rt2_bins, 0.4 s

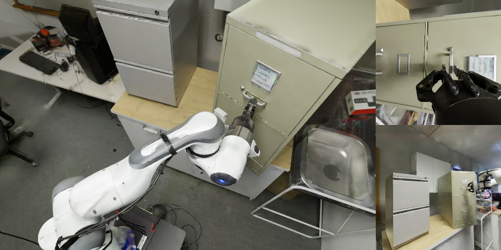R 647 -363 526, 99 0 -15, 15 -4 99, 36. Camera 104 -367 1109, 49 25 -83, 43 -90 -1

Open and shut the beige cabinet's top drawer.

0 127 128 129 127 128 129 254
